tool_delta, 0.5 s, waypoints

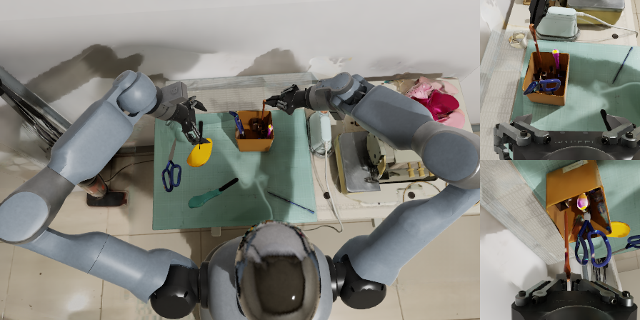R 73 1003 501, -69 67 27, -37 -1 -93, 6. L -109 983 408, 49 87 6, 12 0 -99, 103. Camera 1267, -1 96 29, 100 1 0

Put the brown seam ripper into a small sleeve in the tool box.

R524489518499499499494 L500500500500500500500
